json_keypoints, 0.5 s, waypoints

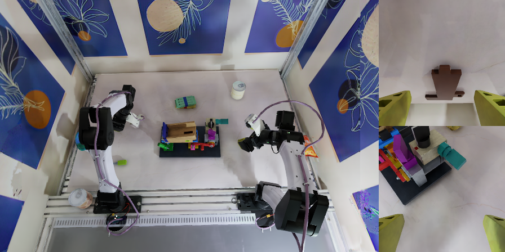R 253 -254 145, 49 53 -69, 74 -68 0, 84. L 407 363 31, 7 49 -87, -99 12 -1, 68. Camera -169 -15 949, 51 1 -86, -2 -100 -2
{"right": {"points": [194.0, -318.4, 227.5, 214.4, -219.1, 144.7, 291.0, -289.7, 144.6]}, "left": {"points": [398.7, 304.5, 135.3, 363.2, 368.8, 30.8, 450.4, 358.2, 31.5]}}

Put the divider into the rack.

{"right": {"points": [193.9, -318.3, 227.5, 213.9, -218.7, 144.7, 291.2, -289.8, 144.5]}, "left": {"points": [397.9, 313.4, 116.5, 361.2, 378.0, 12.5, 448.6, 367.8, 12.6]}}
